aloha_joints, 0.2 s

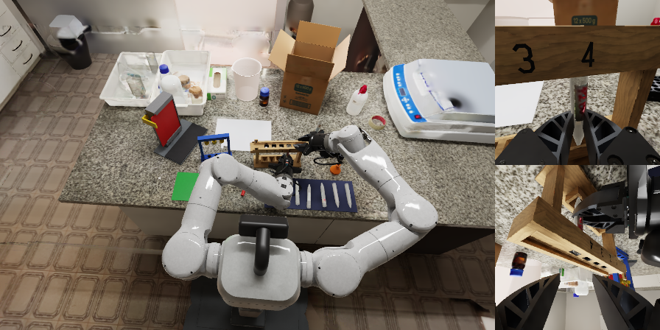R joints 19 -30 -20 -89 -103 -31 -36, 546 -141 182, 41 65 -64, -85 53 0, 37. L joints -7 -98 41 -86 -120 -37 69, 558 -114 53, 96 -11 -26, -12 -99 0, 14. Camera -166 30 1079, 54 3 -84, 8 -100 1
[-0.119, -1.711, 0.713, -1.507, -2.094, -0.648, 1.206, 0.16, 0.335, -0.530, -0.357, -1.556, -1.799, -0.539, -0.621, 0.42]

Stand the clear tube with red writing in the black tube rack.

[-0.161, -1.695, 0.689, -1.541, -2.107, -0.632, 1.217, 0.00, 0.335, -0.530, -0.357, -1.556, -1.799, -0.539, -0.621, 0.40]
